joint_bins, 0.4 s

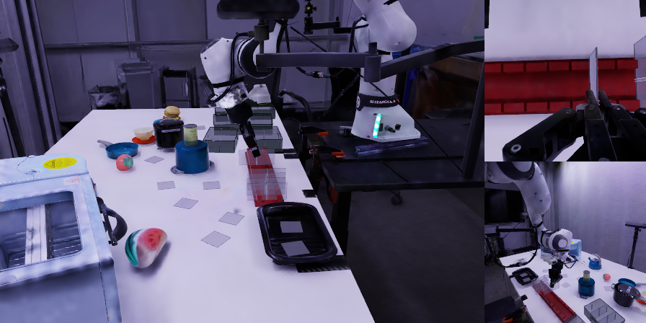R joints 9 24 9 -130 3 133 16, 406 158 87, -37 -1 -93, 0 100 -1, 7. Camera 500 1313 534, -4 -92 -38, -100 5 0

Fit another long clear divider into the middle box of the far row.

103 120 110 126 117 127 93 0
